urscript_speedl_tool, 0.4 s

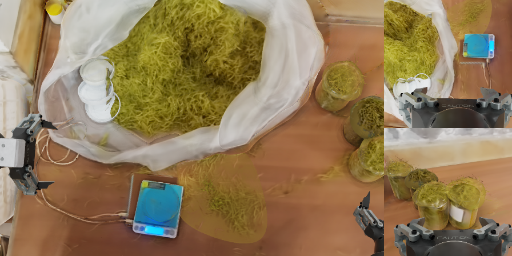R 432 1122 178, 35 54 77, 92 -2 -40, 101. L -267 986 245, 34 92 19, -4 22 -97, 101. Camera 1250, 0 96 29, 100 0 0

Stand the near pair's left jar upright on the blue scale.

speedl(in_tool([-0.022, -0.057, 0.019, -0.26, 0.02, 0.17]), a=5) # right
rq_move(0) # right
speedl(in_tool([0.122, 0.027, 0.056, -0.21, -0.19, 0.36]), a=5) # left
rq_move(0) # left
